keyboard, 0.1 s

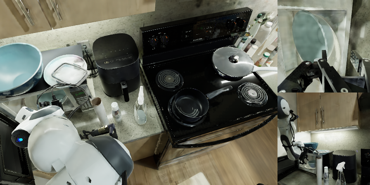R -456 821 409, -18 72 67, 20 70 -69, 47. Camera 1007, 0 84 54, 100 0 0

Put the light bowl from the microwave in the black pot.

> a1 f1 w3 x1
